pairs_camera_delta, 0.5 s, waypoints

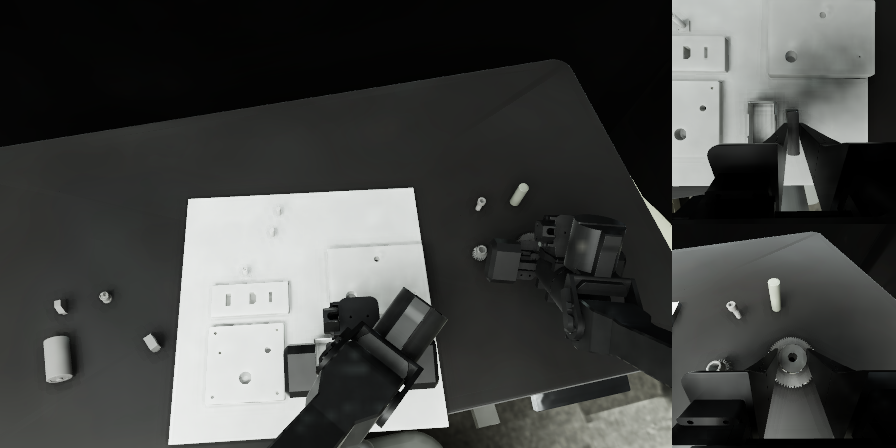R 317 37 803, 6 -33 94, 100 8 -3, 29. L 29 184 700, -2 12 99, 100 -6 3, 11. Camera 758, 0 -45 -89

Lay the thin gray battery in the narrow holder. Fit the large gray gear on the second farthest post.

R: position x=+0 y=+0 z=+0 rotation rx=-0.1 ry=+0.0 rz=+0.0 grip=-8 | L: position x=+1 y=+3 z=+6 rotation rx=-0.5 ry=+0.1 rz=+0.1 grip=-11
